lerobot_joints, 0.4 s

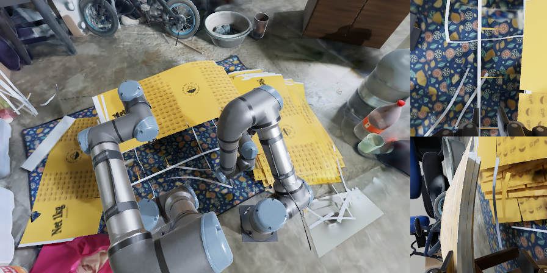R joints -58 -138 -139 79 74 103, 571 -135 213, 92 24 -31, -33 5 -94, 72. L joints -64 -61 -122 -87 90 -90, 314 242 392, 0 0 -100, 91 42 0, 24. Camera -151 12 1208, 50 -1 -86, -1 -100 0
{"right_j1.pos": -58.2, "right_j2.pos": -138.2, "right_j3.pos": -139.1, "right_j4.pos": 78.6, "right_j5.pos": 73.7, "right_j6.pos": 102.7, "right_grip.pos": 83, "left_j1.pos": -64.5, "left_j2.pos": -60.8, "left_j3.pos": -122.3, "left_j4.pos": -86.9, "left_j5.pos": 89.8, "left_j6.pos": -89.9, "left_grip.pos": 27}

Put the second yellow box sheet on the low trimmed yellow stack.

{"right_j1.pos": -56.7, "right_j2.pos": -145.0, "right_j3.pos": -135.8, "right_j4.pos": 92.5, "right_j5.pos": 70.2, "right_j6.pos": 100.6, "right_grip.pos": 55, "left_j1.pos": -64.5, "left_j2.pos": -60.8, "left_j3.pos": -122.3, "left_j4.pos": -86.9, "left_j5.pos": 89.8, "left_j6.pos": -89.9, "left_grip.pos": 27}
